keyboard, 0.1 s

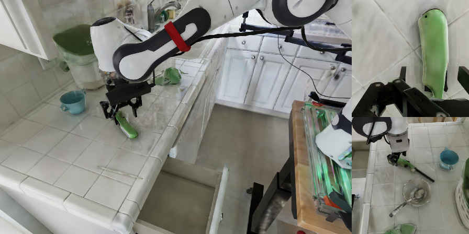R -191 499 556, 1 100 -1, -83 0 -55, 74. Camera 537, 0 66 75, 100 0 0

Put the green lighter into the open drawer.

> f3
